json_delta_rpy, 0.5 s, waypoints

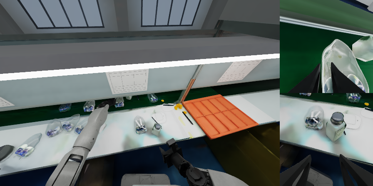R 295 -96 136, 71 32 -62, 41 -91 0, 59. L 757 341 42, 83 -16 -53, 3 -95 32, 22. Base. Camera 158 60 740, 71 0 -70, 0 -100 0

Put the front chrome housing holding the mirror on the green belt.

{"right": {"position": {"x": -0.3, "y": 0.1, "z": -0.2}, "rotation": {"roll": 0.0, "pitch": 0.0, "yaw": -0.1}, "grip": 0.65}, "left": {"position": {"x": -69.4, "y": 2.5, "z": 2.4}, "rotation": {"roll": 7.7, "pitch": -0.5, "yaw": -0.4}, "grip": 0.25}}
